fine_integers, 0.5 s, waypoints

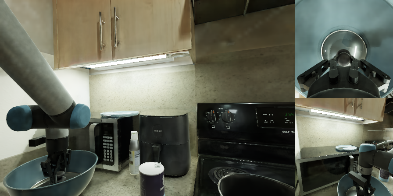R 393 244 27, 0 0 -100, 96 29 0, 36. Camera 22 -299 326, 92 39 0, 39 -92 -3
39330,24415,2715,-18718,-25188,18,3568

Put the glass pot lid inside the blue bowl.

39272,24471,2091,-18710,-25187,18,32
